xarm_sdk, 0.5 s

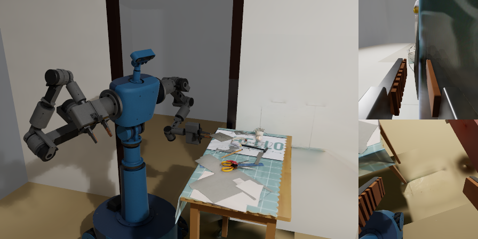R 350 -498 279, 66 1 -75, -2 -100 -3, 68. L 346 334 0, 98 17 5, 4 2 -100, 16. Base. Camera 1310 -1278 790, -56 76 -34, 80 59 0
right.set_servo_cartesian([350.4, -497.8, 278.9, -177.5, -41.4, -2.6])
right.set_gripper_position(850)
left.set_servo_cartesian([346.3, 333.8, 0.3, -87.4, 0.6, -80.1])
left.set_gripper_position(205)
base.move(0.0, 0.0, 0.0)

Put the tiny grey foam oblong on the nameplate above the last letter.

right.set_servo_cartesian([350.7, -497.6, 278.9, -177.5, -41.4, -2.6])
left.set_servo_cartesian([351.3, 307.7, 34.0, -86.6, -1.1, -77.0])
left.set_gripper_position(200)
base.move(0.0, 0.0, 0.2)
